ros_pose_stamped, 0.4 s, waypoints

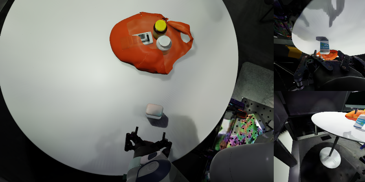R 453 93 110, 10 -70 -71, 99 15 -1, 88. Camera 451 212 1494, 7 -17 -98, -94 -35 0
pose: {position: {x: 0.4529, y: 0.0930, z: 0.1096}, orientation: {x: 0.602, y: 0.701, z: -0.251, w: 0.288}}
gripper: {position: 0.0878}

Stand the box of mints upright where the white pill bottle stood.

finished: true
